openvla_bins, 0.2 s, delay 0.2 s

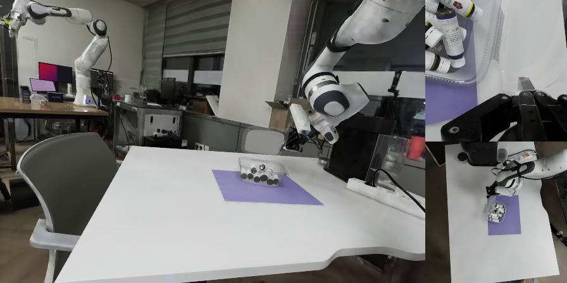R 290 30 876, -53 55 65, 4 -75 66, 0. Camera 289, 13 -97 -20

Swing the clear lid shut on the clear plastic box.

127 130 123 128 128 129 1
